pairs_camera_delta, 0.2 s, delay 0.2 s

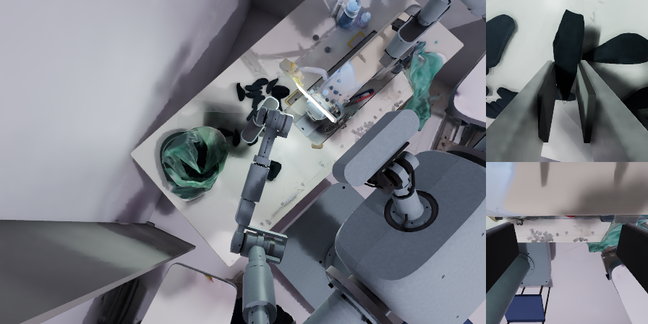R 438 -315 1068, 1 16 99, 74 -66 10, 88. L 53 -134 1313, 1 -3 100, -58 81 3, 17. Camera 1312, 0 -17 -99

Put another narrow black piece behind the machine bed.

R: rotation rx=+0.1 ry=+0.0 rz=+0.0 | L: position x=+18 y=-45 z=+11 rotation rx=+3.3 ry=+1.1 rz=-15.1 grip=-5
